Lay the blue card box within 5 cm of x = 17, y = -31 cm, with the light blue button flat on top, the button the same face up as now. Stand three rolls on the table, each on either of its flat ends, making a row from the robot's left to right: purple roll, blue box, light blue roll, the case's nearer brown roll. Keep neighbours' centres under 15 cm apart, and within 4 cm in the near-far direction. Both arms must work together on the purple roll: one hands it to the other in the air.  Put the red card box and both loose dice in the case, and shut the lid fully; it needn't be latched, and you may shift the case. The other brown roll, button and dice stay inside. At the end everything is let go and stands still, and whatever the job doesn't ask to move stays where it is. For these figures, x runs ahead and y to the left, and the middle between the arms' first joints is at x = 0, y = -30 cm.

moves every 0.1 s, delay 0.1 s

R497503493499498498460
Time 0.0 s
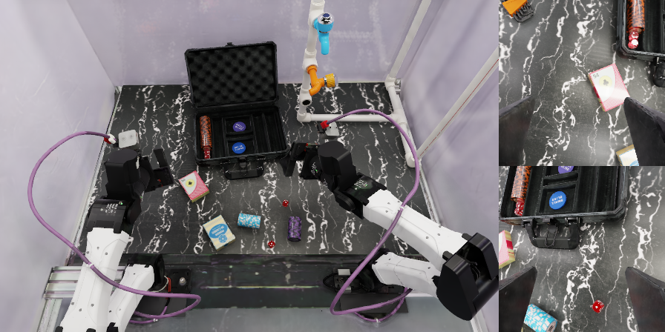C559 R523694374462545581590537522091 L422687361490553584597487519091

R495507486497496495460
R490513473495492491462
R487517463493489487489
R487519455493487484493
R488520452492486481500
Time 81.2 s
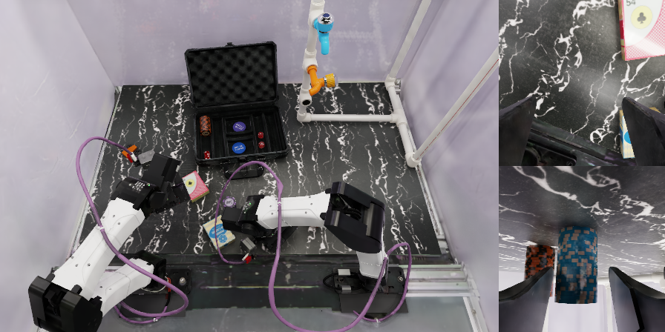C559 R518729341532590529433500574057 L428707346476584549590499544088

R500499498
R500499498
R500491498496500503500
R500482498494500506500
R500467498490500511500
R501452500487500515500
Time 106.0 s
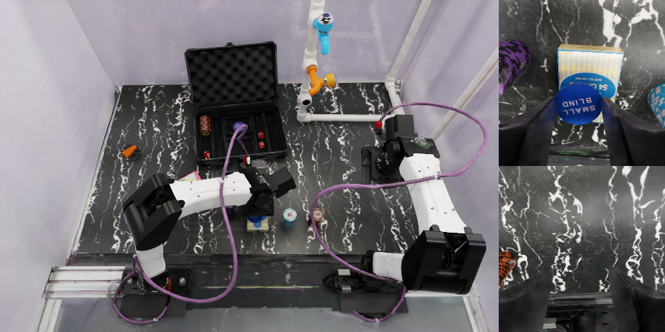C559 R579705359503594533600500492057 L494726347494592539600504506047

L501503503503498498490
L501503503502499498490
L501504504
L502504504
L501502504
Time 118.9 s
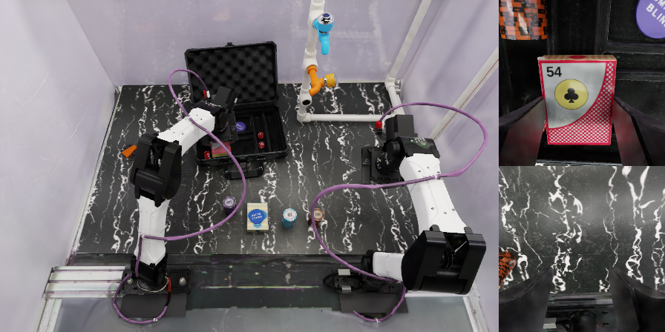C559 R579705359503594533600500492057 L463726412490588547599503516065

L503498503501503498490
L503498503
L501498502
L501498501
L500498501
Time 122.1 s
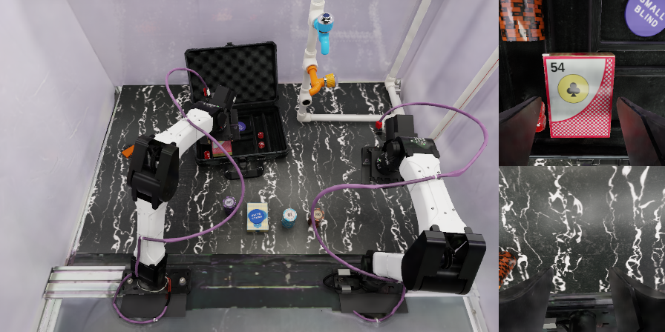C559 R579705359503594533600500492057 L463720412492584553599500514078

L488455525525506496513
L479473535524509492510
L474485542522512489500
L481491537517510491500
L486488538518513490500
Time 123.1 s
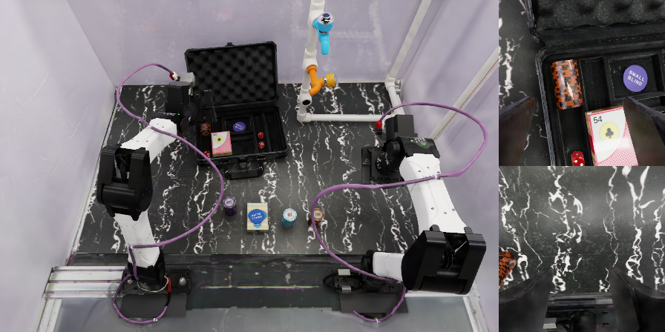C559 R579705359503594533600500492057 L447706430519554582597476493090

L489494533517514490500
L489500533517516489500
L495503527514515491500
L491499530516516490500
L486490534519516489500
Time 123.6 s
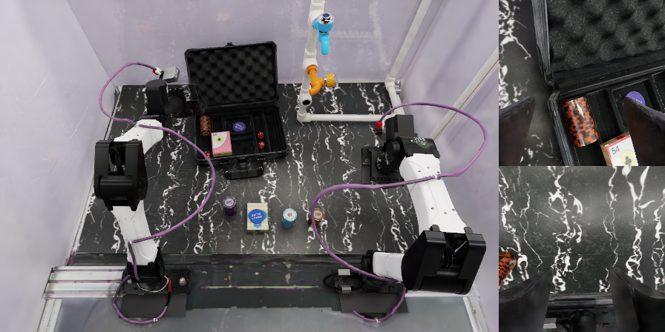C559 R579705359503594533600500492057 L439707440534540585591465480090

L492484530518514491500
L488483533520514489500
L489483532521515488500
L493483538522516487500
L498488537519515488500
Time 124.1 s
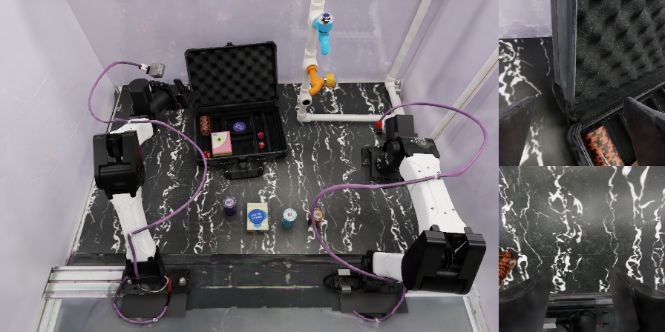C559 R579705359503594533600500492057 L432703452549516586583460461090

L508491536513512491500
L519490535510509495500
L519491525507506497500
L523496521504504499500
L526505518500504499500
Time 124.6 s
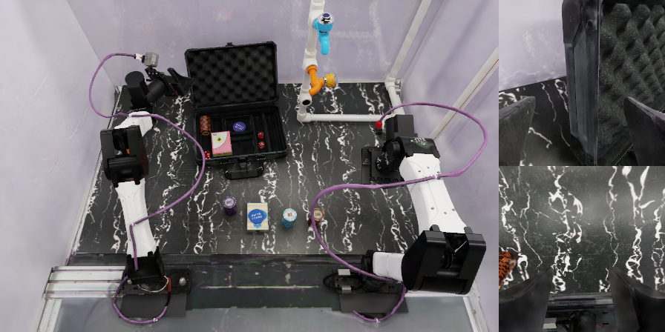C559 R579705359503594533600500492057 L433699465555502583577460450090

L524510520499503499500
L520516518497502499500
L513520512496500499500
L510519511496500499500
L508516511497499499500
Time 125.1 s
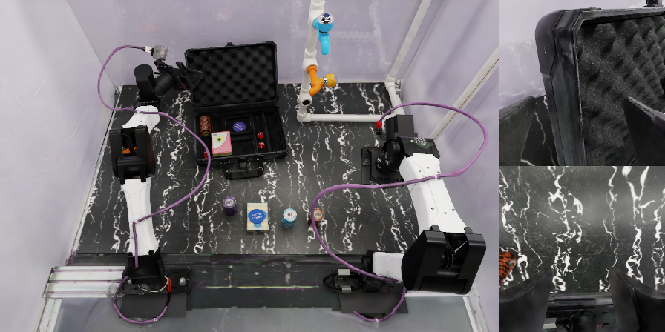C559 R579705359503594533600500492057 L439698469558501581575460447090

L509513513
L511514512
L512515511497499499500
L512516511497499499500
L510516510497499500500
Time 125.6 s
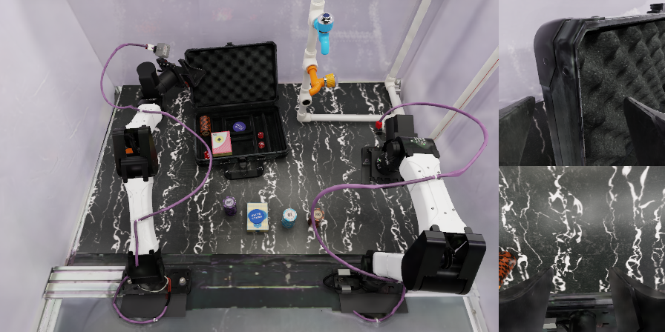C559 R579705359503594533600500492057 L441697473558500581575460447090

L507516508
L505516506
L504515505
L504514505
L504514505
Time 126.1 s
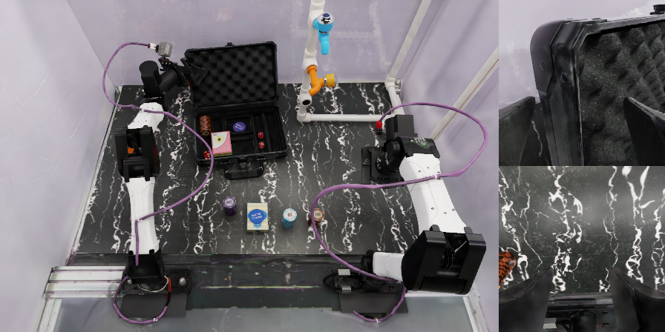C559 R579705359503594533600500492057 L442698474558501582575460448090

L504514503
L503511502
L502503501
L500497500
L499494500
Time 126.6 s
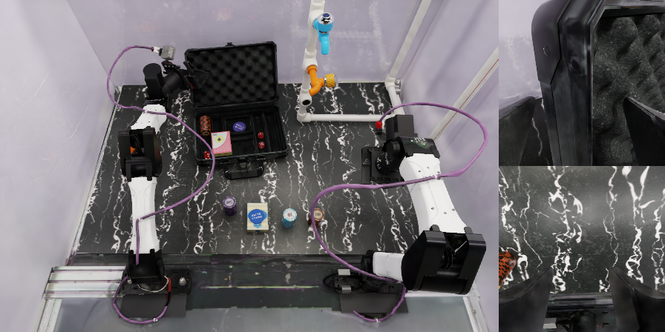C559 R579705359503594533600500492057 L443703475557503582575458449090

L499495500
L499495500
L499496500
L499496500
L499496500
L499496500
L499496500
L500496500
L500496500
L499496500
L500496500
L499496500
L499497500
L500497500
L500497500
L507495499
L515494497
L517489493503503502500
L519484489504505504500
L516475481508510509500
L512467476511513513500
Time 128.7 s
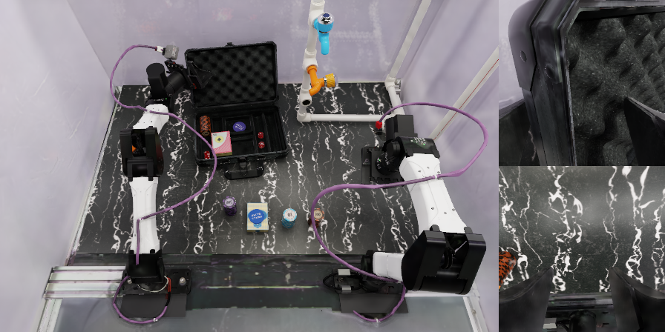C559 R579705359503594533600500492057 L447701474559503581575461447090

L512464468513515517500
L513465463514517519500
L516463455516519521500
L518462449518520522500
L519466444519519523500
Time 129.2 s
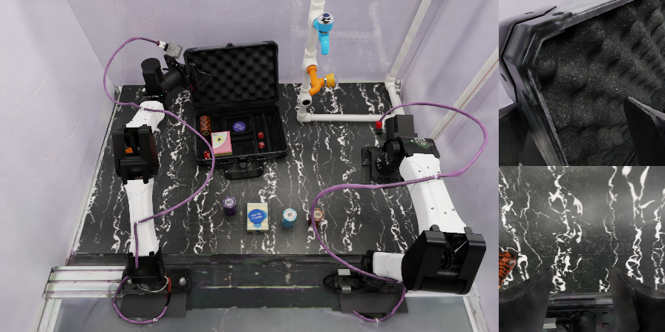C559 R579705359503594533600500492057 L447694465566508575575484436091

L520469440520518523500
L519475451516516517500
L518482451516516517500
L517493450515515518500
L516506455510513515500
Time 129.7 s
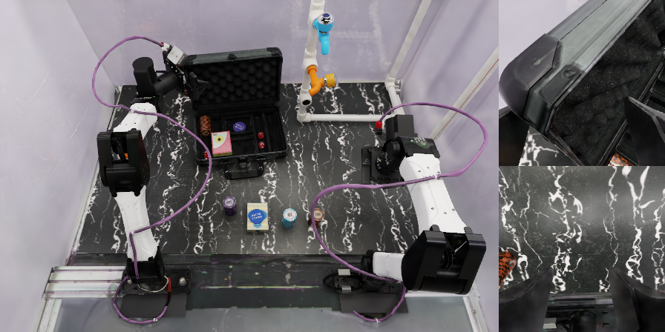C559 R579705359503594533600500492057 L448685449571511570568515428091

L515510452510512517500
L513513451510512518500
L512517458506510515500
L510518460508510515500
L507521463510510516500
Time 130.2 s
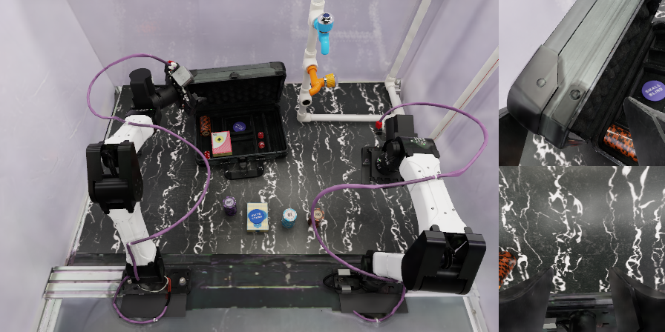C559 R579705359503594533600500492057 L449683436573514566557540428091

L504531459511510518500
L503531458514510519500
L504532458516511519500
L506533457518512519500
L506525469514510513500
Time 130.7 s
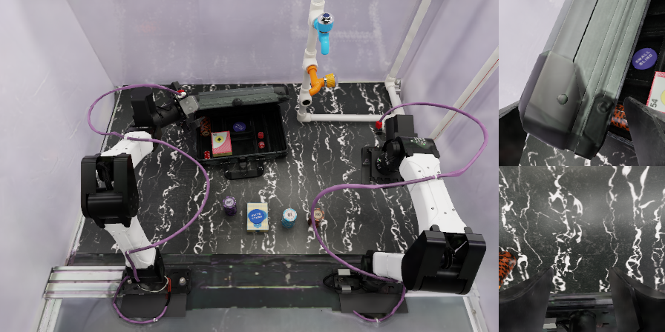C559 R579705359503594533600500492057 L448693422574522563540562432091

L507524473513510511500
L506518477515510510500
L505523475515510510500
L505527475514510510500
L504525478514510508500
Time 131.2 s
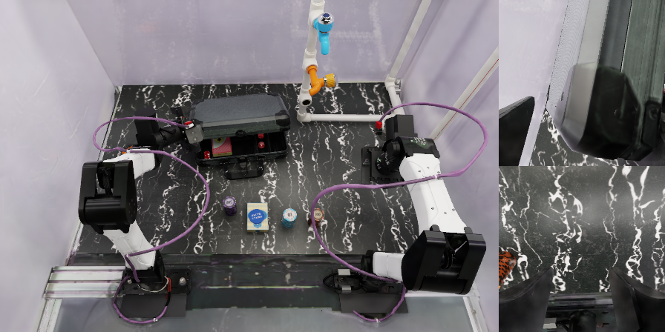C559 R579705359503594533600500492057 L449703413576524560524575439091

L503524480513509507500
L501521484510508504500
L499521487506507502500
L496520489502505500500
L492520490500504499500
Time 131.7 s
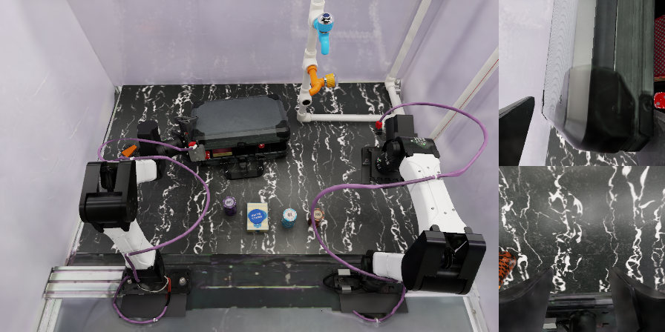C559 R579705359503594533600500492057 L450708409579522557514584448091

L489519490
L488520491498502499500
L486518490498502499500
L486516490497502499500
L486515489497502499500
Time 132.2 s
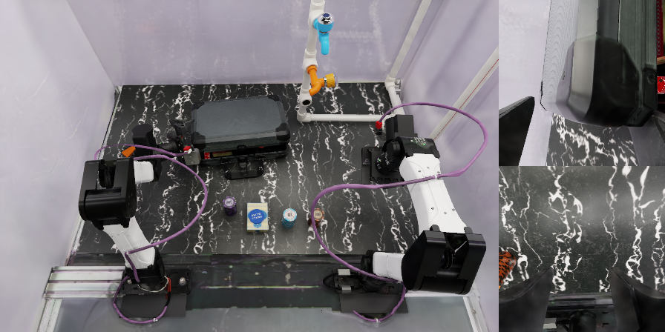C559 R579705359503594533600500492057 L445710409579521558514585450092

L487515489496503498500
L488513488494503497500
L491511487492504495500
L493506486487503492500
L491500486482502489500
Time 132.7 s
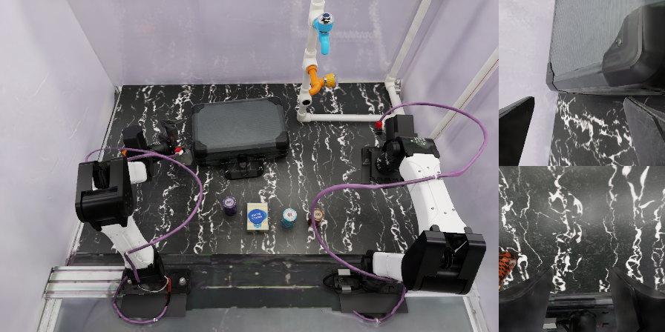C559 R579705359503594533600500492057 L438710409578521559515585450092

L488493486479501486500
L487489485476500484500
L490493484475500484500
L494500482475501484500
L500508482478502486500
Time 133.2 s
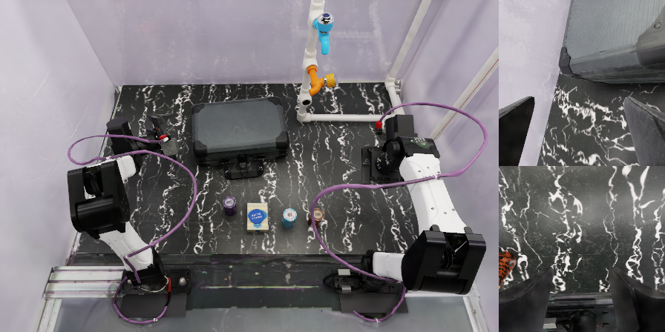C559 R579705359503594533600500492057 L431702409577521560525577441092

L504512483482503489500
L506513484486503491500
L507510486489503493500
L506509488491503493500
L506508488491503494500
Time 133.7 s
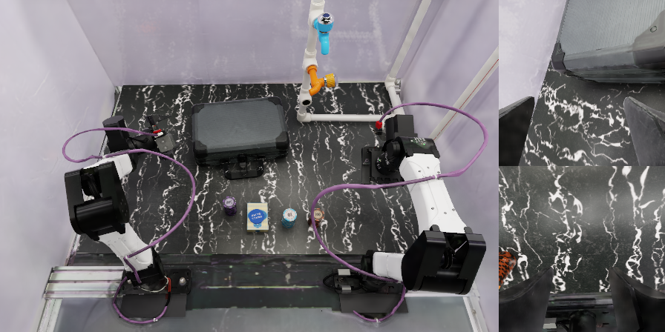C559 R579705359503594533600500492057 L431703408578522558529570434092

L505507489493503495500
L503507492494502496500
L502504495497501498500
L501503497
L501502499
